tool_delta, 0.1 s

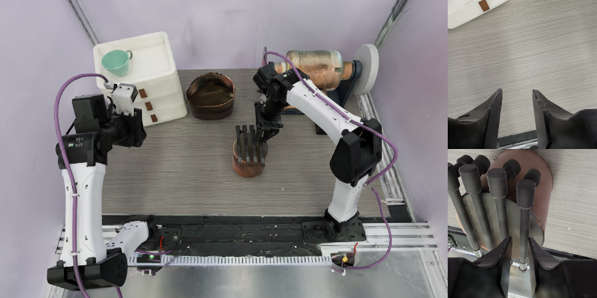R 95 748 465, -24 97 6, 97 23 3, 19. L -273 625 413, 17 65 74, 98 0 -22, 32. Camera 909, -3 87 49, 100 4 0

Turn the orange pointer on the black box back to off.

R511517461510503484525 L500500500500500500501
